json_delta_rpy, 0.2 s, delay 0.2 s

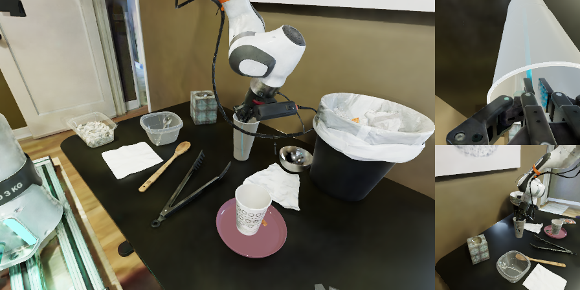R 650 3 147, 14 43 -89, -95 30 -1, 15. Camera 90 -447 501, 58 60 -55, 74 -67 6

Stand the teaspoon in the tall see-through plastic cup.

{"arm": {"position": {"x": -13.3, "y": 22.3, "z": 35.3}, "rotation": {"roll": -3.2, "pitch": 1.9, "yaw": -3.5}, "grip": 0.18}}
